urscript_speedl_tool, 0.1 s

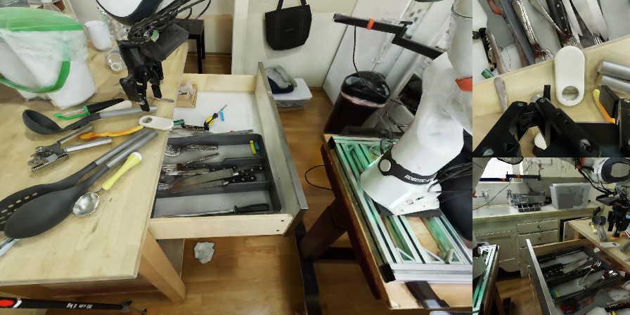R -215 340 494, 1 100 1, -25 1 -97, 63. Camera 419, 4 75 66, 100 -5 0

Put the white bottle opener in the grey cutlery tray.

speedl(in_tool([-0.025, 0.000, 0.110, -0.01, -0.02, -0.23]), a=5)
rq_move(74)
